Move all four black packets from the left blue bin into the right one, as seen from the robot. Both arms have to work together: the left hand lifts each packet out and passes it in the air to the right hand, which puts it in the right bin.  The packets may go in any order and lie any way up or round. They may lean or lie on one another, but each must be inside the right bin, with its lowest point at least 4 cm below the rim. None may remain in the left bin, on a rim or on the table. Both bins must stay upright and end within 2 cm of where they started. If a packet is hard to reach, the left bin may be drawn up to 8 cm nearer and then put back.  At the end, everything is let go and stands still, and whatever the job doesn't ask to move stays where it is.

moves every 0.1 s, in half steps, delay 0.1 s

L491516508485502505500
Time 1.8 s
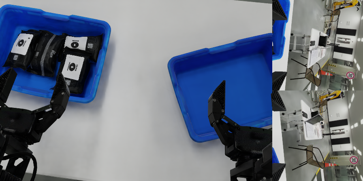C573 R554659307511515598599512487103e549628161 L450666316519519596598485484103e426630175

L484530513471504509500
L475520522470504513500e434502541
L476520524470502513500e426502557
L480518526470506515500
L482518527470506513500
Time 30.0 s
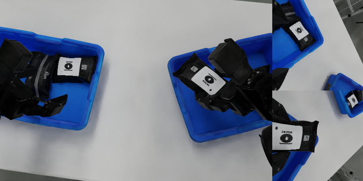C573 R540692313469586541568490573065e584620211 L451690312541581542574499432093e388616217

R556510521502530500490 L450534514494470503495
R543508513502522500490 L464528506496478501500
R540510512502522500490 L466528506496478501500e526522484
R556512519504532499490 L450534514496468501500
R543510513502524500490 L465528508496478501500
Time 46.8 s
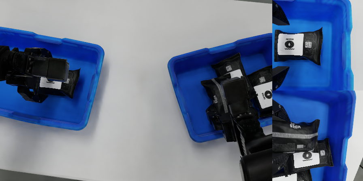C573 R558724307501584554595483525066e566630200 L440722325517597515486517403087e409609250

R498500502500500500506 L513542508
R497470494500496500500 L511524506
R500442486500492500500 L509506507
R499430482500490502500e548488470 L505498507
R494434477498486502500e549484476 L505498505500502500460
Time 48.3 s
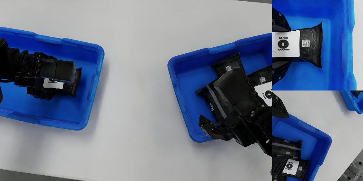C573 R543692299476587543575488565082e589619201 L442725325517598514485516402066e416610252

R466470502498474502500 L484428490499498496490
R466468504498474502500 L490426489499498494490
R466470504498476500500 L488426492
R464468504500476500505 L506430485499498492490
R462468502500474500505 L525434480496498487490
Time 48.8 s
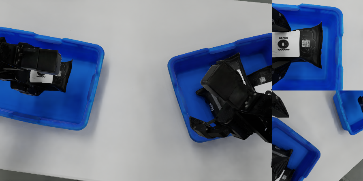C573 R534685299466587534559492580084e594613209 L440707323520597513487516402066e397604247

R466470504498474500500 L529440477496498488490
R466470504498476500500 L540456475496496487490
R468470505498476500500 L560470470495496485490
R466470504498476502500 L563478467493498485490
R468470505498476500500 L567480467493498483490
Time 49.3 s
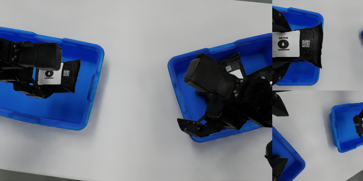C573 R524678298458587524540495591088e595608217 L450696317532594509491513401066e391602244

R468472503498476500500 L567480467493496483490e504520485
R466472504498476500500 L569482466495496483490e505522483
R466472502498476500506 L571482464493496483490
R464470504498474502506 L569482462493496483490
R466470504498474502505 L569480466495498483490
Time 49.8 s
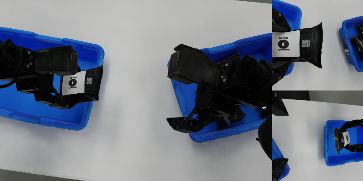C573 R515671297452587511519498598090e594604225 L467691309545589506497508400066e392605241

R468472505500476500500 L569480464493498483490
R466472504498476500500 L569480466493496483490
R468474501498478500500 L566480469493498485490
R481482505500486500500 L543488477496498490490
R492492503 L534490482497498492490
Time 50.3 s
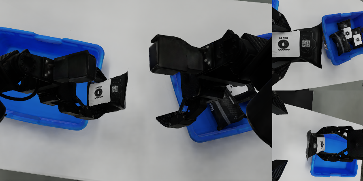C573 R507664297450587500499500600093e591600233 L482687302556583503500504400066e394609239

L534490482497498492490
L536488482496500490490
L530490483497500492490
L520492489
L518492489499498496490
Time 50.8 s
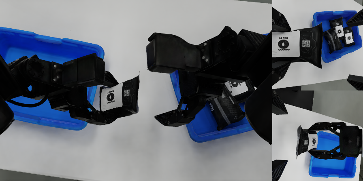C573 R506664297450587499497500600093e590600234 L489685299561579502501501400066e396611238

L519492491499498494490
L516496489
L516494489497500496490
L516494489
L509494494
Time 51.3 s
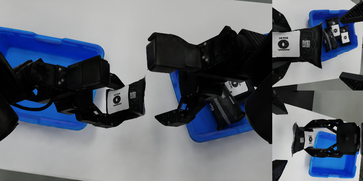C573 R506664297450587499497500600093e590600234 L493684298563577502502500400066e397612238

L505496495
L504496497
L504496497
L504496497
L502496498
hold
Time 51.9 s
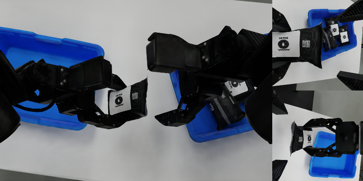C573 R506664297450587499497500600093e590600234 L493683297564577501502500400066e397612238

hold
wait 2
R484524501
R465550500
R468548493
R470548491
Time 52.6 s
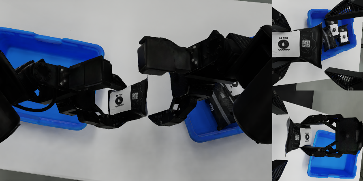C573 R502669298450587499497499600093e587602235 L494683297564577501502500400066e397612238

R467552499
R468548493
R479536493
R491518497498502502460
R499506496498502502460
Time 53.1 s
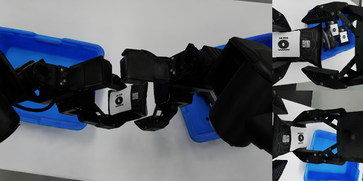C573 R496678297450587499497500600091e581606235 L494683297564577501502500400066e397612238

R502500500500502500460
R502502500500500500468
R502502498500500500472
R502502498500500500472
R502502498500500500472 L500498500500500498533
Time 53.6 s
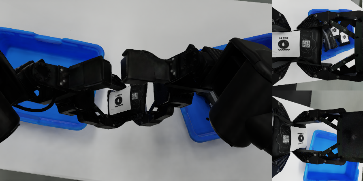C573 R496678297450586499497500600069e581607235 L493683297564577501503500400066e397612238

L500498500500500498533
L486482498500500500528
L469472497500500500512
R515508508500514500490 L452462502502488500500
R533514515500528500490 L437464500500474500500
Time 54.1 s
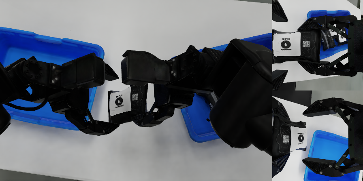C573 R497679298450586500499500600069e582607234 L490678297565576503504500400098e393610236

R530512507498524502490 L450478494500480500500
R530512507498524502490 L450508490500476500500
R537514514498532502490 L443530489500466498500
R545518517498536502490 L432546481498464498500
R545518515498536502490 L432550479498464500500
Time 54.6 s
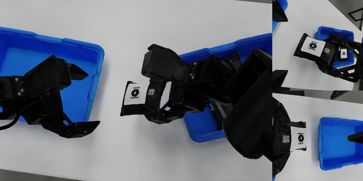C573 R506683302451586513525500597068e584610228 L477677298563575520529502404098e384608225

R545520513498538502490 L434548479498464500500
R545520513499538504490 L436546478498464498500
R543520513499536504490 L434548479498462498500
R543518515499536504490 L434550479498462498500
R543518515499536504490 L435550476498464498500
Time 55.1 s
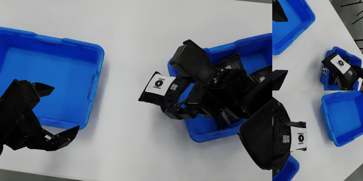C573 R518688306456585528555501583068e584616219 L461686296554573541559502419098e379608209

R543518513498538502490 L436550478498464498500
R545520513498538502490 L436550478498462498500e511514431
R541520514499536504490 L436550478500462498500e517516432
R545520515497538505490 L438548478500462498500
R545520513497538505490 L435550476498462498500
